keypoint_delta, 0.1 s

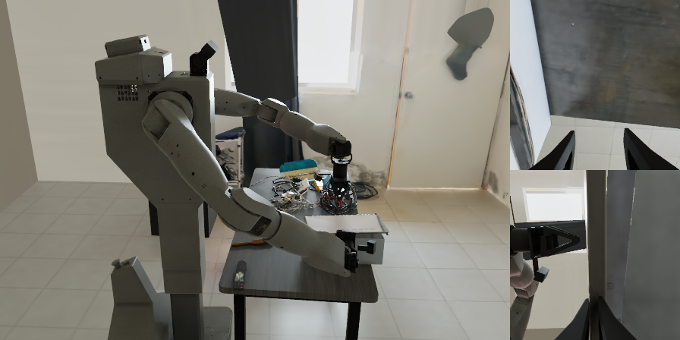R 331 789 1474, 18 4 98, 0 100 -4, 7. L 348 748 1732, 0 100 1, -2 -1 100, 39. Base. Camera 931, 0 34 94, 100 0 0

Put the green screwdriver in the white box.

R501507501499508499499493499 L500500500500500505500501496 B500500500
